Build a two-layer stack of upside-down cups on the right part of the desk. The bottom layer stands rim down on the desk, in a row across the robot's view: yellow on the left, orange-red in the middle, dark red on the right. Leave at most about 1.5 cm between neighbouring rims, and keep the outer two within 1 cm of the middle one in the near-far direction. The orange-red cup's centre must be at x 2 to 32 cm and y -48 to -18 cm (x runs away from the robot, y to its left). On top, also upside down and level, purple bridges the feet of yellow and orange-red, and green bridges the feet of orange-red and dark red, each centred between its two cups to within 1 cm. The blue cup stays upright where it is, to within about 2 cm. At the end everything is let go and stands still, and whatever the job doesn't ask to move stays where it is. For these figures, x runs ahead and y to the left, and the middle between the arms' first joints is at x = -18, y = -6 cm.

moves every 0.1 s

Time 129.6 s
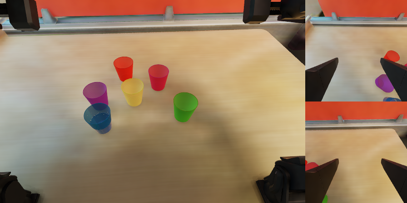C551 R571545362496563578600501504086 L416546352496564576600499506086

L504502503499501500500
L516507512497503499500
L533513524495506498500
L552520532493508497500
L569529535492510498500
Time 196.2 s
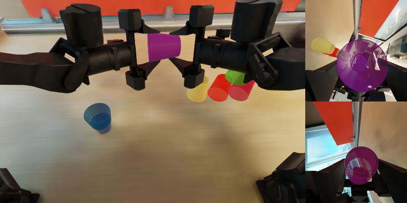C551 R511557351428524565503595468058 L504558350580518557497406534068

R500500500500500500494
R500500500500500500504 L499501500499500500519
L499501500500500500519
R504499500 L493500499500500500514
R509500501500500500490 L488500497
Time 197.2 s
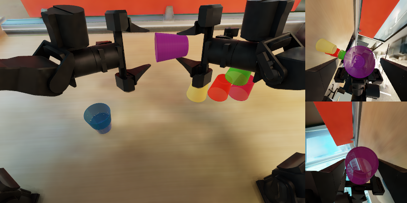C551 R517558352428526564507595469057 L497558348579518558496406534086

R511501502504498485500 L491500498500496500500
R510501502505498482500 L491499498500496500500
R510502501505497481500 L492499498500496500500
R511502501505497481500 L491499497500496500500
R511502501506497482500 L491500497500496499500
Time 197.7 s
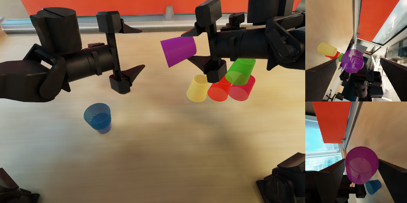C551 R522558352435542563537590477057 L493558347575518564494406534086

R511502502506497482500 L491499498500496499500
R511503502505498481500 L491499498500497500500
R511503501505498481500 L491498498500497500500
R510503501505497481500 L491499498500496500500
R511503501505497481500 L491499498499496499500
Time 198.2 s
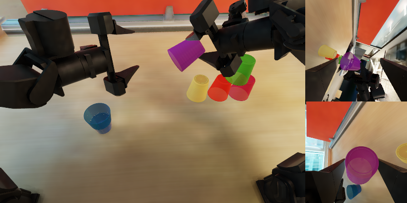C551 R527560353448556565565575488057 L488558346571518568492406533086

R511504502505498481500 L491500498499496500500
R511503502506498481500 L491500498500496500500
R511504502505498481500 L491499498500496500500
R511503502505497481500 L491499498500496499500
R510503501505497482500 L491499497500496500500
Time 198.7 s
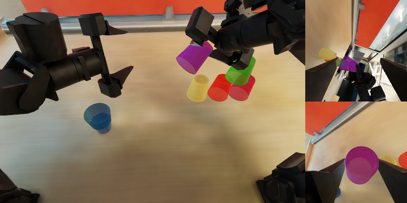C551 R532561353464564568586551497057 L484557345566518573490406533086

R511504501505497482500 L491500497500496500500
R511503501505497481500 L491499498500496500500
R511503502505497481500 L491500498500496500500
R510504502505498481500 L492499498500496500500
R510504501505498481500 L491499498499496499500
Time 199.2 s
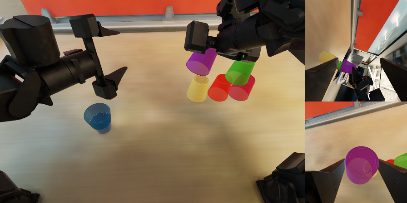C551 R537563354482567572598521505057 L480557344561518577488406532086

R511505501504498487500 L490499498
R511506501502499493500 L490500497
R510506500501499497500 L491499497
R508505500500499497500 L493499497500499500500
R508505501500499497500 L493500498
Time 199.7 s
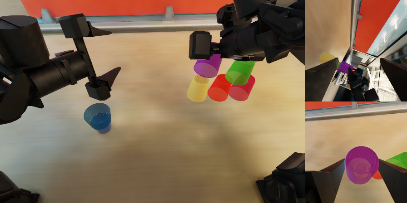C551 R542566354488567573599509508057 L476557343559518579486406532086

R508504501501500497500 L493500498
R506504500 L494500499
R506503500501500498500 L495499498
R506502501 L495500498
R504502501500500498500 L496499499
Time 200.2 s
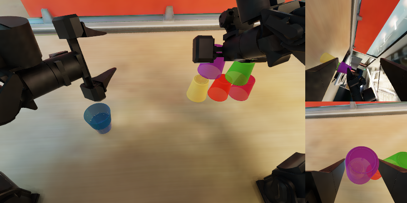C551 R545567354490566574599506508057 L473556342559518579485407532086

R504503500 L496500499
R504502501501499498500 L496499498
R504503500 L496500498500499501500
R504502501 L497499499
R505503500500500499500 L497499499
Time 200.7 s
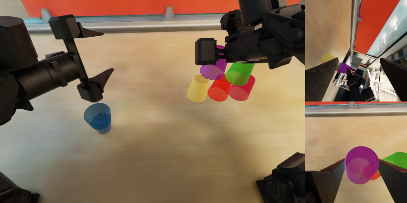C551 R547568355491566574600504509057 L471556342558519579486406532086

R504502500500500498500 L496499499
R505502500 L496500499
R505503500501500498500 L496501499
R505503500 L496500498
R503502500 L497499499
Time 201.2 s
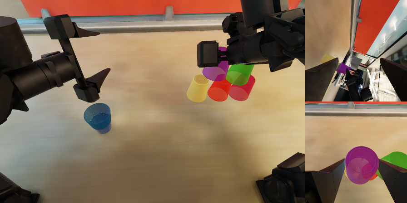C551 R549569355492566575600501509057 L469556341558519579486406532086

R502501500
hold
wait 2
R501505503
R503511506500500499500
R503514506
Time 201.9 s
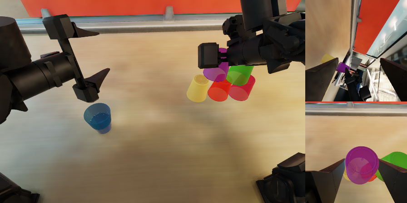C551 R550572356493565575600500509057 L469556341558519579486406532086

R503514505
R503514505
R502510504500499499500
R501509502
R501510502
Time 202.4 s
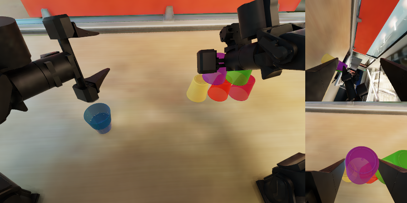C551 R551577358493566575599499510057 L469556341558518579486406532086

R501508502500500500515
R500503501500500500515
R500500500500500500510
hold
hold
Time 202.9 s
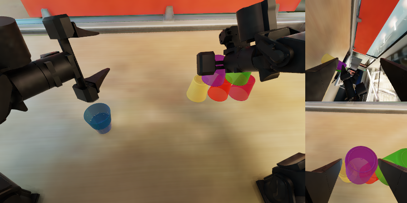C551 R551579358493566575599500510072 L469556341558518579486406532086

hold
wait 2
R500491499
R500483498
R500468493
R501459488
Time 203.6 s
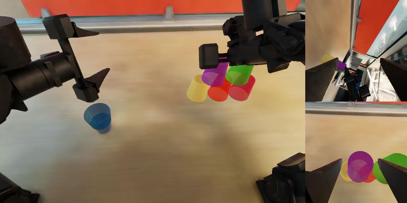C551 R551570356492566575599499511072 L469556341558518579486406532086

R502455480
R502457474
R502465471
R502472470
R502480473
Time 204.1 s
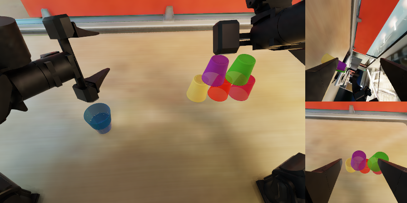C551 R552552344492565575599499511072 L469556341558518579486406532086

R501486478
R501493488
R501497496
hold
hold
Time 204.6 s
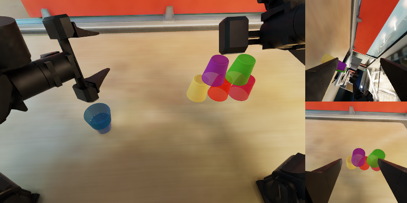C551 R552549339493565575599499510072 L469556341558518579486406532086

hold
hold
hold
hold
hold
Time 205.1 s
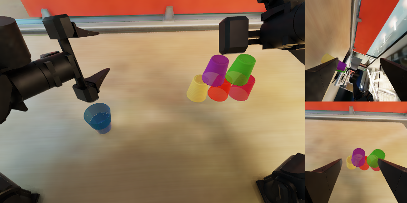C551 R552549339493565575599499510072 L469556341558518579486406532086

hold
hold
hold
hold
hold
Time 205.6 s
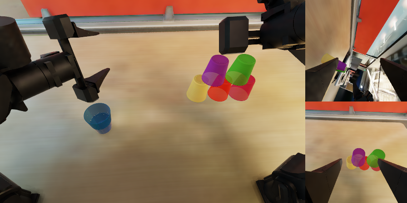C551 R552549339493565575599499510072 L469556341558518579486406532086

done
